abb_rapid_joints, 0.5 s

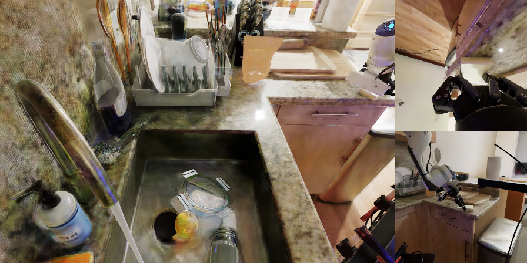R joints -32 29 -7 -118 -66 151 114, 464 -450 18, -5 -59 -81, 100 -9 0, 60. Camera 267 619 489, 59 -45 -67, -59 -81 2
MoveAbsJ [-31.9,28.9,-7.2,-117.7,-66.1,151.0,114.3], vmax, fine, tool0;
g_MoveTo 60.0;

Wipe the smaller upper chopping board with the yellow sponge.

MoveAbsJ [-33.8,25.2,-3.5,-112.6,-59.9,152.0,95.3], vmax, fine, tool0;
g_MoveTo 19.4;
